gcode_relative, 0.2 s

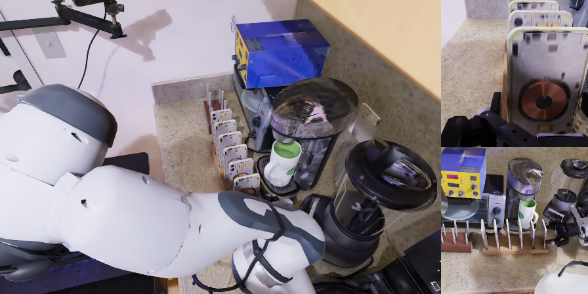R 490 -70 81, -1 96 -29, 100 1 0, 84. Camera 324 -455 749, 15 65 -75, 97 -23 0

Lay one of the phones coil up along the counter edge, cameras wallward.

G91 G1 X1.9 Y0.0 Z0.5 A0.8 B0.1 C0.5 S43.6
